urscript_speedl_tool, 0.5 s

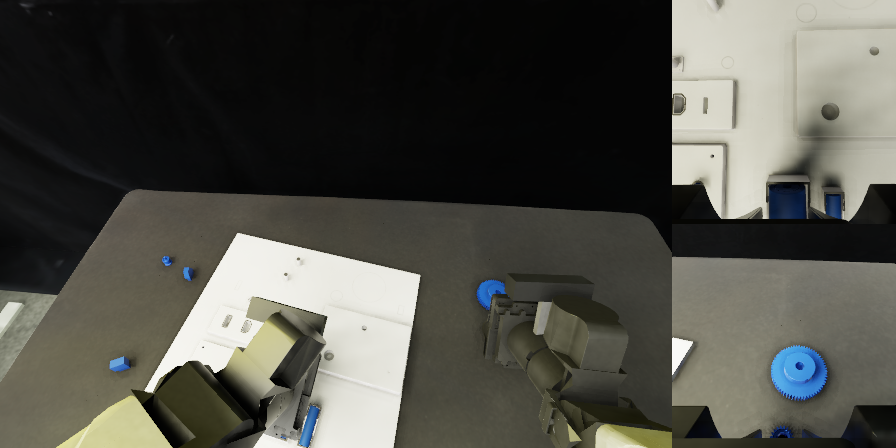R 249 546 210, 5 59 81, 100 0 -6, 35. L -93 531 98, 9 91 41, 96 3 -28, 39. Camera 569, -2 78 63, 100 3 0

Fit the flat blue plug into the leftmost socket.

speedl(in_tool([0.000, 0.000, 0.000, 0.00, 0.00, 0.00]), a=5) # right
rq_move(134) # right
speedl(in_tool([0.046, -0.020, -0.076, 0.00, -0.01, -0.02]), a=5) # left
rq_move(116) # left
